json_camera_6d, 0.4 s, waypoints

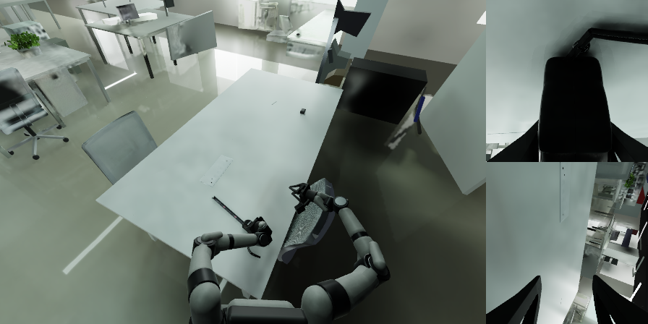R 259 150 1087, -70 -14 70, -40 -74 -54, 44. L 45 374 1198, -44 26 86, -68 53 -51, 42. Camera 1185, 1 -68 -74
{"right": {"position": [0.259, 0.150, 1.087], "rotation": [-0.598, 0.658, -0.457, -0.397, -0.739, -0.544], "gripper": 0.044}, "left": {"position": [0.045, 0.374, 1.198], "rotation": [0.585, 0.809, 0.053, -0.680, 0.525, -0.512], "gripper": 0.042}}

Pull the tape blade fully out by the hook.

{"right": {"position": [0.260, 0.150, 1.087], "rotation": [-0.598, 0.659, -0.456, -0.398, -0.739, -0.544], "gripper": 0.045}, "left": {"position": [0.045, 0.373, 1.197], "rotation": [0.585, 0.809, 0.053, -0.680, 0.525, -0.512], "gripper": 0.057}}
